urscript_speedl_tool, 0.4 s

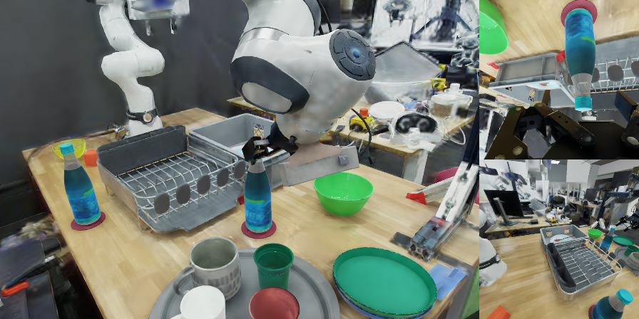R 52 290 626, -24 69 68, -94 1 -34, 88. Camera 515, -2 42 91, 100 6 0

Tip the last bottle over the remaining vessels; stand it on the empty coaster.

speedl(in_tool([-0.001, 0.000, -0.002, 0.00, 0.00, 0.01]), a=5)
rq_move(1)
